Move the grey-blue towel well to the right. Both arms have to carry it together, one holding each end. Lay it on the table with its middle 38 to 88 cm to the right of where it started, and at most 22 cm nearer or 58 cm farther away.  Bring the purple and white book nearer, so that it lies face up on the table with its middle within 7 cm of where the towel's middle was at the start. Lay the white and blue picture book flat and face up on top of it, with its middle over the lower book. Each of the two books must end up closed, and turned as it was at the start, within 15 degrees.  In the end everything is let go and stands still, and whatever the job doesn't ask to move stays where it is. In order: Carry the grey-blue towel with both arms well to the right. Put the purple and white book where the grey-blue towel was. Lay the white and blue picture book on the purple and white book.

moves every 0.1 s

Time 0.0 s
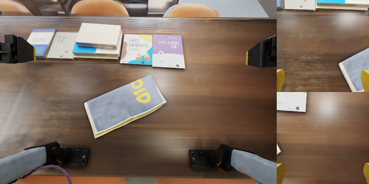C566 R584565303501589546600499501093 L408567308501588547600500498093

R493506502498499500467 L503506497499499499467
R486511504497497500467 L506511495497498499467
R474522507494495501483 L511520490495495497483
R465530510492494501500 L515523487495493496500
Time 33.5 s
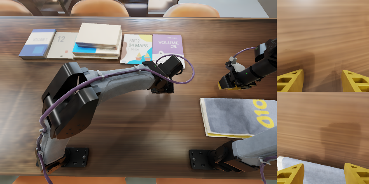C566 R597627313479598498598521505045 L527638316534591523594468487044

R435488551510507508500 L493439545516509489500
R435489556511507508500 L492439546517509490500
R435490561511507508500 L492439547518509490500
R438494565511506508500 L495441548518509490500
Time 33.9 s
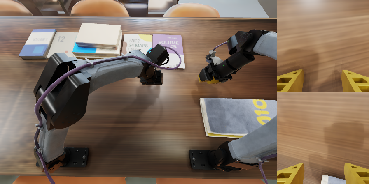C566 R574626322472596499596528505045 L514639327529593524595474484044

R441498564511506509500 L499443548518509490500
R459507557510506507500 L511451545518508488500
R476513552510505505500 L522461542518508487500
R490512545511505504500 L531469534516507486500
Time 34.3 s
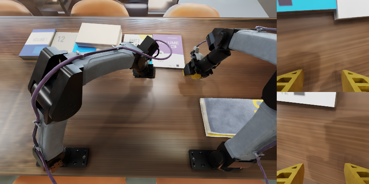C566 R561631331467594499594533502045 L506638335527593525595478480044

R497509540511504503500 L536474529515506486500
R498503535512502502500 L537474526515505485500
R499501532512501502500 L536475525515505485500
R499502530511501502500 L535479524514504485500
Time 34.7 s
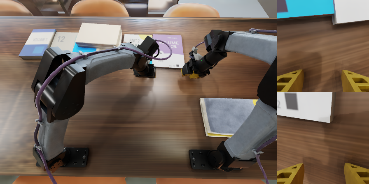C566 R560633334466594501594534501045 L508639337529592526595477478044

R500504528510501501500 L533482523514504486500
R499505525509501501500 L532484521513504487500
R499505524509501501500 L530486520512504488500
R500504523509501501500 L529488518511504488500
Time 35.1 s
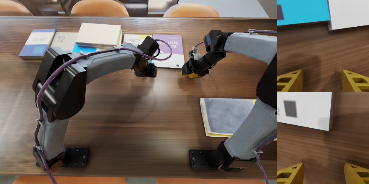C566 R560635336466594503594534501045 L509639338530591528594475477044

R500505521508501501500 L528489517511504489500
R500504520507501501500 L527489517511504489500
R500504519507501501500 L527490516510504489500
R500503519507500501500 L526490515510504489500
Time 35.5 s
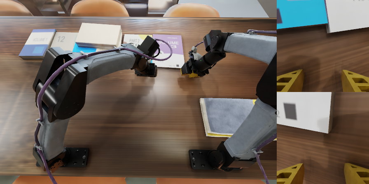C566 R560635336466594503594534501045 L510639339531590529594475477044

R500503519507500501500 L526490515509504490500
R500503517506500501500 L525490514509504490500
R499503517506500501500 L525490514509503490500
R499503517506500501500 L524490513509503490500
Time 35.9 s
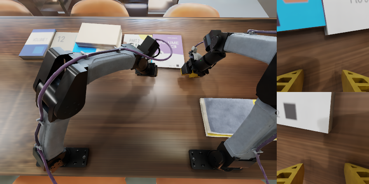C566 R560635336466594503594534501045 L510639339533590530594474476044

R499503517506500501500 L523490512508503491500
R500503517506500501500 L522490512508503491500
R500503517506500501500 L522490511508503491500
R500503517506500501500 L522490511508503491500
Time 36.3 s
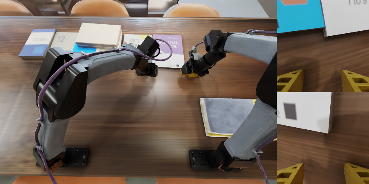C566 R560635336466594503594534501045 L511639340533589531593473476044

R498502520506501501500 L521489514507503492500
R496501524506501501500 L519487516507503492500
R497501528506501501500 L517488519506503493500
R498501533506500501500 L516489522506502494500
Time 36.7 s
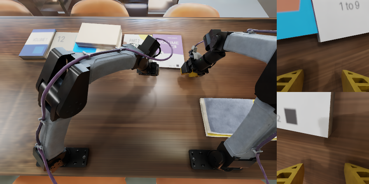C566 R560635338466594504594534500045 L513639341536588531592472474044

R500500500500500500500 L500500500500500500500
R500500500 L500500500
L496495496
L497494497
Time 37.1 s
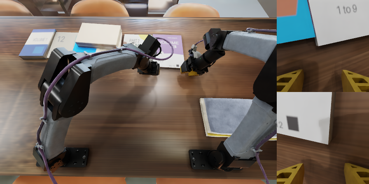C566 R560635339465594504594535500045 L514638342537588531592471473044

L497493497
L497492497
L497491497
L497491497
R500501502502500500500 L500489498501500499500
R499501504504500500500 L502486500502500498500
R498502505505500500500 L505484501503500496500
R498502506507500500500 L507482502505500495500
R498502511506499500500 L507482505504500495500
R498502516505499500500 L507483508504500496500
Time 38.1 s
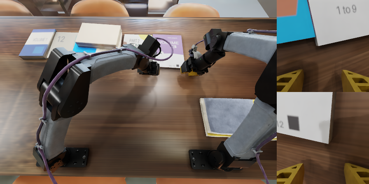C566 R560635339465594506594535500045 L514638342537587532592471473044

R498502520504500500500 L508484512503500496500
R498502525504500501500 L508484516503500496500
R498502529505500500500 L509484519504500496500
R498502530505499500500 L508485521504500496500
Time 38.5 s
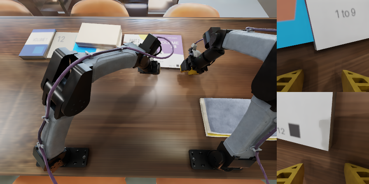C566 R560635341465594505594535500045 L514638343537588531592470473044

R499503530505499500500 L507485522505500496500
R499503529505499500500 L507485524505500496500
R499503528505499500500 L506486524505499497500
R499503528505499500500 L506486524505499497500
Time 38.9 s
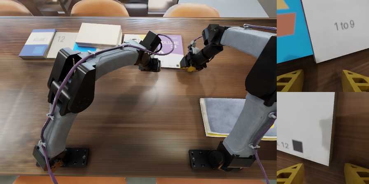C566 R560635346465593506594535500045 L516638347538587531591470473044

R499505523505499500500 L505488519505499497500
R499507518504499500500 L503490514504499497500
R499506514504499500500 L503489511504500498500
R499506514504499500500 L503490511504500498500
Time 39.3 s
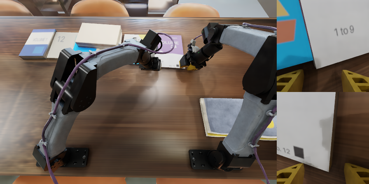C566 R560635348465593506594535499045 L516638348538587531591470473044

R499506514504499500500 L502490512504499498500
R499507514504499500500 L503489512504499497500
R499506515505499500500 L503489512504499497500
R499506515505499500500 L503489512504499497500
R499506514504499500500 L503489512505499497500
R499506514504499500500 L503489512505499498500
R501504517505499500500 L501486515505499498500
R503502520505499500500 L500483518505499498500
